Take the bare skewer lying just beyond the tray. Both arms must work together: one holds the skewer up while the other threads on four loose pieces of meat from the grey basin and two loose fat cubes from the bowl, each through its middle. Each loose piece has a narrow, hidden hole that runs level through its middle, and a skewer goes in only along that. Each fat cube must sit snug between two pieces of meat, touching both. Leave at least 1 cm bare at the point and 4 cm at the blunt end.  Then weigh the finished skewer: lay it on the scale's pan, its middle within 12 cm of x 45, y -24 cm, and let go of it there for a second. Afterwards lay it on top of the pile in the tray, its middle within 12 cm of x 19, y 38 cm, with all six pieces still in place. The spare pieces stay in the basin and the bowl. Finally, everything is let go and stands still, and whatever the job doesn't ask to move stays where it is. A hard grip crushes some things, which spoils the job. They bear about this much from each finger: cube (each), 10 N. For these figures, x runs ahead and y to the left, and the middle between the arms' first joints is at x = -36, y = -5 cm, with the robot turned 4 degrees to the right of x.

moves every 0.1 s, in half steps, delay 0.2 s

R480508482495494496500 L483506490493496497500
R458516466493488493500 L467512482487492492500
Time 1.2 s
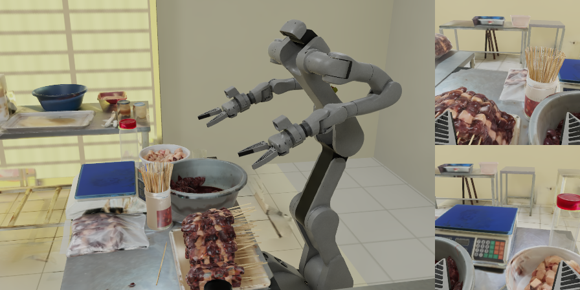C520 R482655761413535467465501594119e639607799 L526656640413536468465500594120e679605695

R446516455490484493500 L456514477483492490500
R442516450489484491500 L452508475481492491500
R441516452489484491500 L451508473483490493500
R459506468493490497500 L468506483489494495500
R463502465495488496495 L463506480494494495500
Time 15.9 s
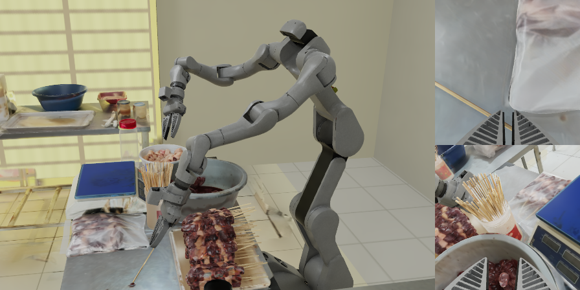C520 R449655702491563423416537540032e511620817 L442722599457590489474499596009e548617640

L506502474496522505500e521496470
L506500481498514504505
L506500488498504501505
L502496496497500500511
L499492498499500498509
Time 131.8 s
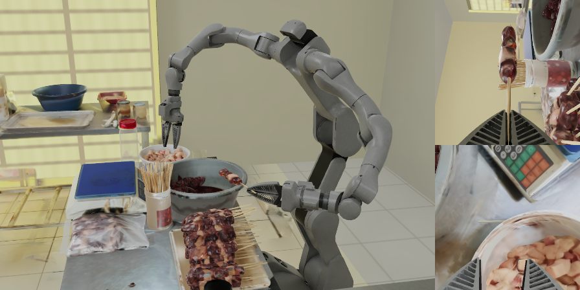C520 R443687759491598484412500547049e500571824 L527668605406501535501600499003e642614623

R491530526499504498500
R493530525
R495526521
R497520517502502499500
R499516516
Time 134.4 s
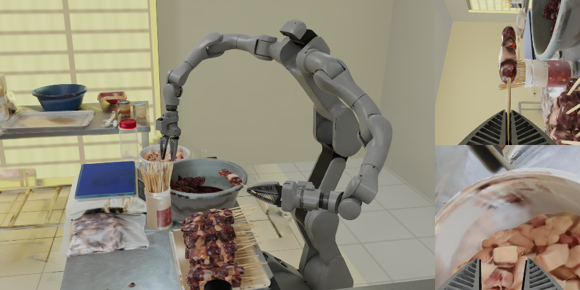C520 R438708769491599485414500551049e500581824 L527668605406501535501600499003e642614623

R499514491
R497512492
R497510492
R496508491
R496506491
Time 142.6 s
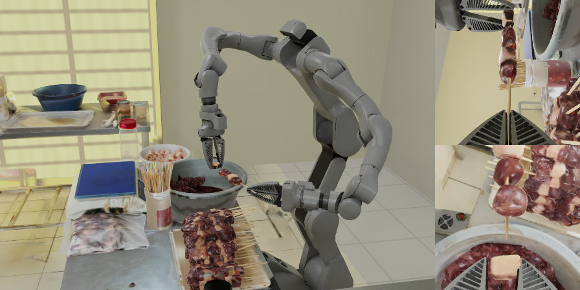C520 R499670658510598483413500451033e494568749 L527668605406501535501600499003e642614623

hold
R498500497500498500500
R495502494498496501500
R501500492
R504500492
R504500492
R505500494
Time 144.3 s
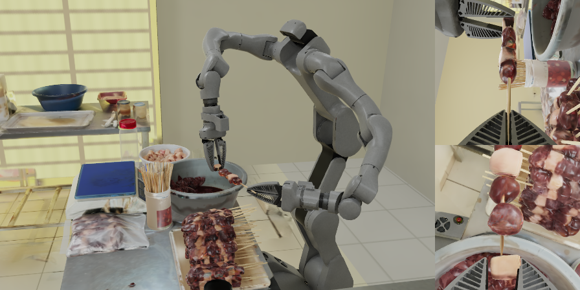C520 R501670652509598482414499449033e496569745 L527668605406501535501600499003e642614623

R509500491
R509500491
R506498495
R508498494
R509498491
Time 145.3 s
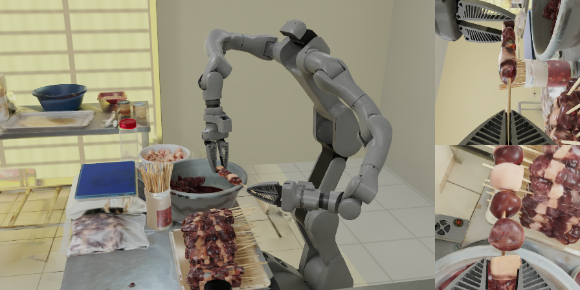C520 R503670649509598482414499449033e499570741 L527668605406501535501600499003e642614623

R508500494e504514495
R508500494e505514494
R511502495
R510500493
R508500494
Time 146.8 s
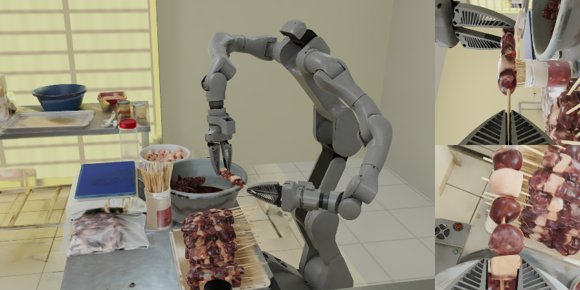C520 R506670643509598482414499449033e503572735 L527668605406501535501600499003e642614623

R510498490
R508500494e505514494
R506500498e503514498
R507502503
R505502504
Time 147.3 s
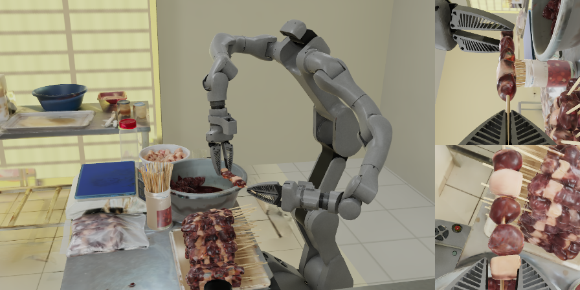C520 R507670641509598482414499449033e504573734 L527668605406501535501600499003e642614623

R504500502
R504500502
hold
hold
hold
hold
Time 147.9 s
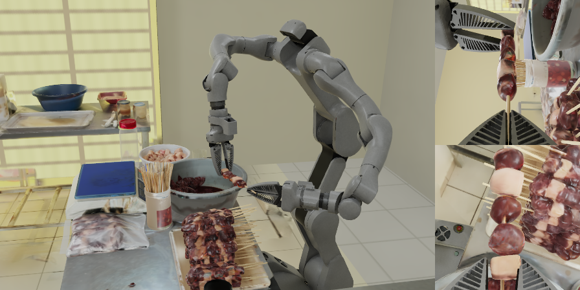C520 R508670641510598482414499449033e504574734 L527668605406501535501600499003e642614623

hold
hold
R500500500500500500513
R500500500500500500513
R499500498500500500508
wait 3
R486498522
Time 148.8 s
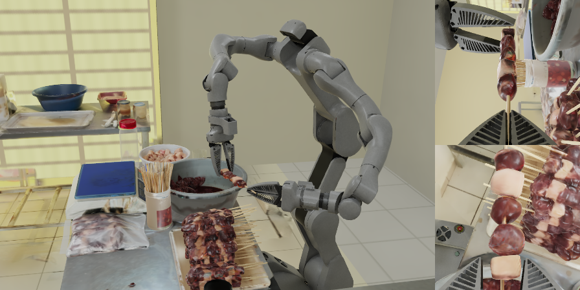C520 R508670641510598483414500449045e504574734 L527668605406501535501600499003e642614623

R473498544
R463494558
R460492564
R458494562500504500500
R456504562500518500500
R453514561500528500500
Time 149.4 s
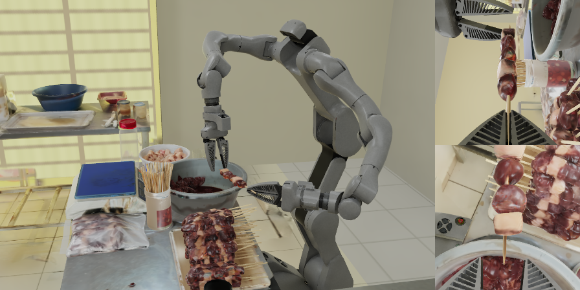C520 R501669653510598482414500449045e496572745 L527668605406501535501600499003e642614623

R470514544502522499500
R474516543502524499500
R469520547502532499500
R460528561503536498500e486522542
R463528561503538498500e487518544
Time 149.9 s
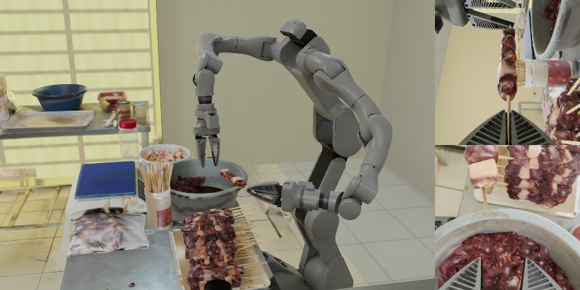C520 R492672664506598480405499468045e491576756 L527668605406501535501600499003e642614623

R455524557503538500500
R459524556502536499500
R460528558503536498500
R461528555503536498500e491500546
R456534539502538499500e493490532
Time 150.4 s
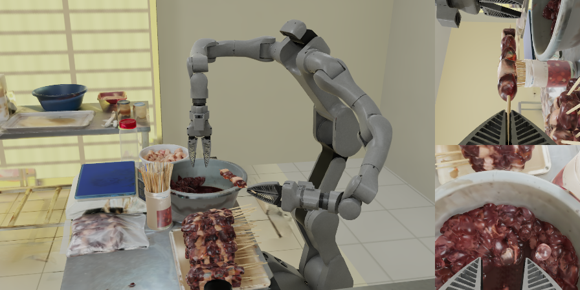C520 R482678678500598481400500501045e488583766 L527668605406501535501600499003e642614623

R443530514500538503500
R447538494500534503500
R459544485500530500500
R473542483500524500500
R478534484500518500500e505504477
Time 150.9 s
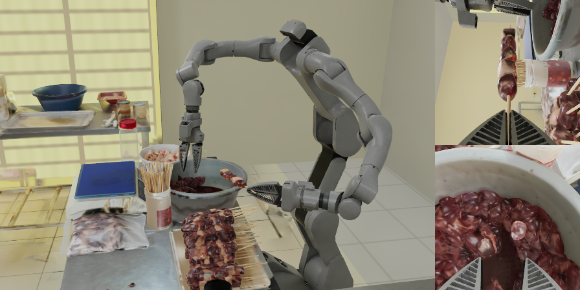C520 R471686684495598483404500529045e487585771 L527668605406501535501600499003e642614623

R483528487500514500500e505500479
R480514482498512501500
R485512489500510500500
R491514494502508499500
R494512495500506500500
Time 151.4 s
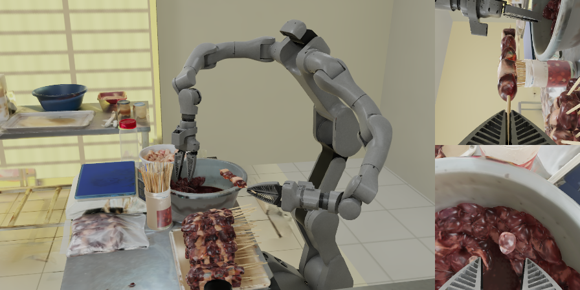C520 R465694680492598484411500545045e489588765 L527668605406501535501600499003e642614623

R495512496500506500500
R495512496500506500500
R493512497500506500500
R493512497
R496508498
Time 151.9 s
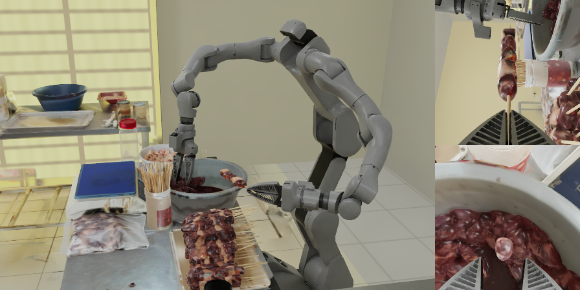C520 R463696679491598484413500549045e490590763 L527668605406501535501600499003e642614623

hold
hold
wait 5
R501526494500502500500
R503546490
R507540493
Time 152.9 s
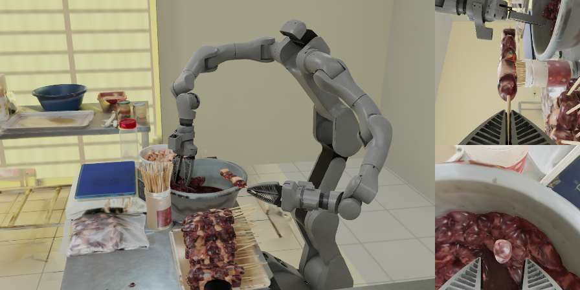C520 R463698678491598484414500551045e491591762 L527668605406501535501600499003e642614623

R504532492
R500532493
R499530496
R500518497
R500514497
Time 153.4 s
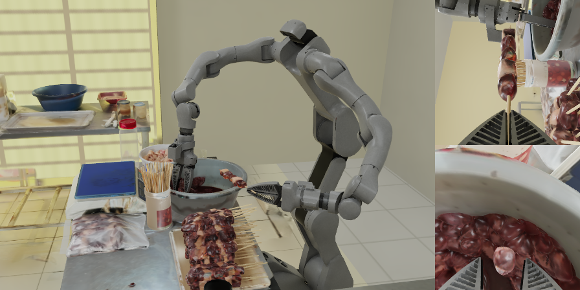C520 R463708676491598484414500551045e493596758 L527668605406501535501600499003e642614623

R500514497
R500514497
R499512498
R499510498
R499510498
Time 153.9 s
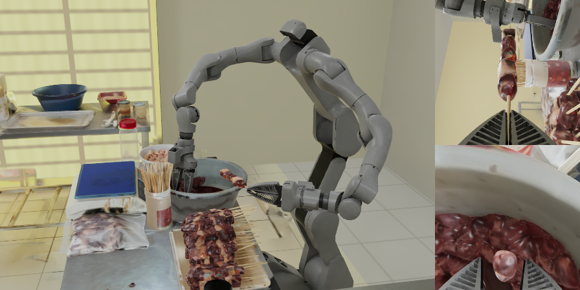C520 R463711676491598484414500551045e494598757 L527668605406501535501600499003e642614623

R500510497
R502508499
hold
hold
R498500501500500500483
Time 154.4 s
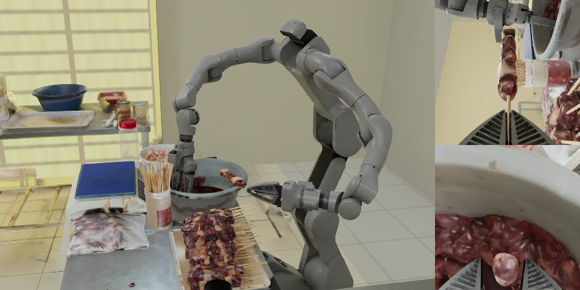C520 R463713675491598484414500551045e495599756 L527668605406501535501600499003e642614623

R498500501500500500483
R498500501502500499494
hold
hold
hold
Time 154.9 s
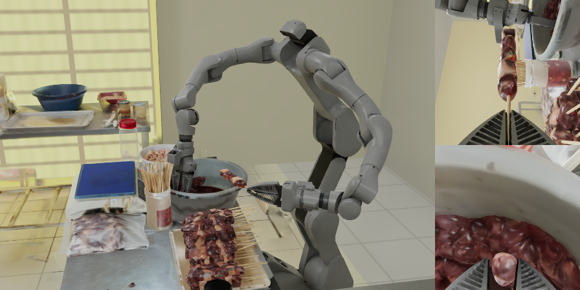C520 R462714675492598485414501551030e496599755 L527668605406501535501600499003e642614623

hold
hold
hold
hold
hold
R502474503
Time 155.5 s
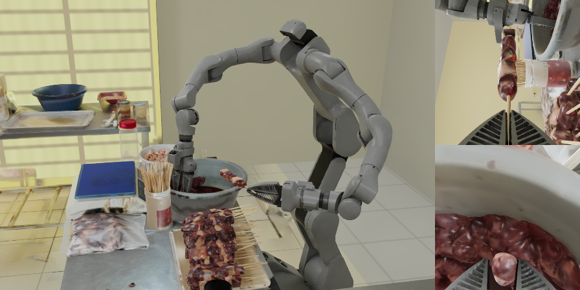C520 R462714675492599485414501551030e495599755 L527668605406501535501600499003e642614623

R505446506
R512428506497486500500
R519426509497474500500
R520434508498468501500
R521442505498464501500
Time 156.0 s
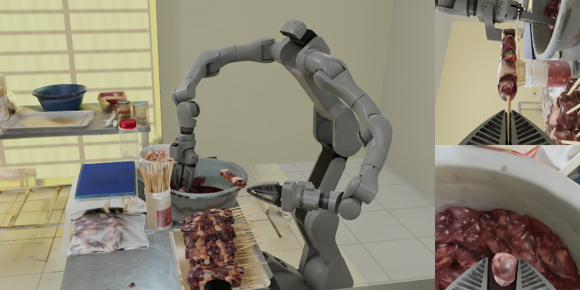C520 R465704678493599485411501545030e492593759 L527668605406501535501600499003e642614623

R523446505497462500500
R525448507497464500500
R526452509498464501500
R526452506498464501500
R533452488498464501500
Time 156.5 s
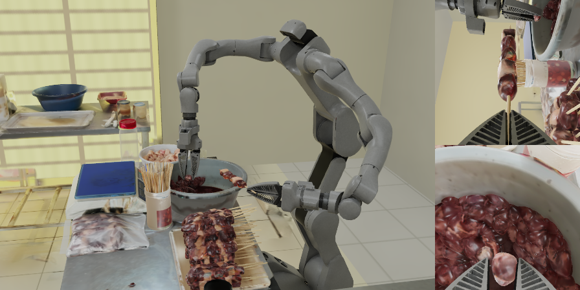C520 R472691680499598482401501514030e488582765 L527668605406501535501600499003e642614623

R539452469497464502500
R548456453496466501500
R549462448497468500500e510460463
R542470452498474501500e512468465
R539468448497476502500
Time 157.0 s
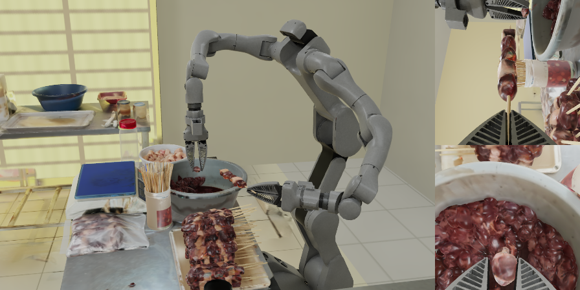C520 R482681676504598482402501483030e488573763 L527668605406501535501600499003e642614623

R543468447497474500500
R541470451497476500500
R524482468498486501500
R519486474498488501500
R520486473497486500500
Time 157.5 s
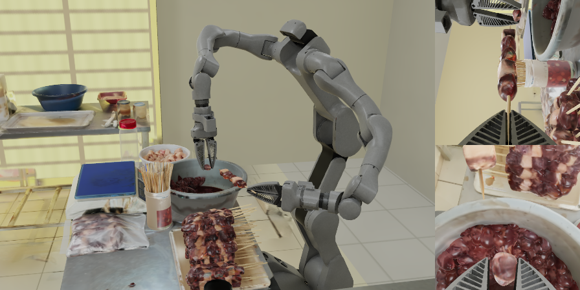C520 R491674665508598483407501463030e492567755 L527668605406501535501600499003e642614623

R522486472497488500500
R516488478498490501500
R513488481498492501500
R513490483497494500500
R511492485497494500500
